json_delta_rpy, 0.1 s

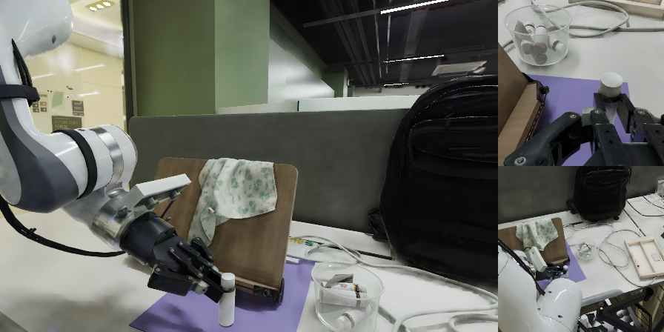R 397 -119 79, 15 -88 -46, -99 -17 1, 21. Camera 82 -327 316, 89 44 -12, 45 -89 1

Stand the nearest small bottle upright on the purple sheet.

{"arm": {"grip": 0.00}}
